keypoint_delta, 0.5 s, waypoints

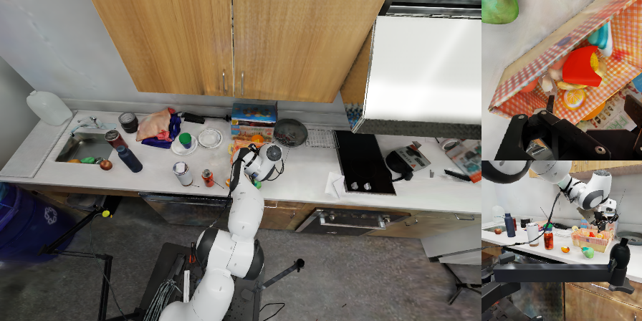R 102 998 659, -14 84 52, -71 -45 54, 88. Camera 1340, 1 85 53, 100 -1 0

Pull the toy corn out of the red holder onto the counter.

R500523522501499506499497502
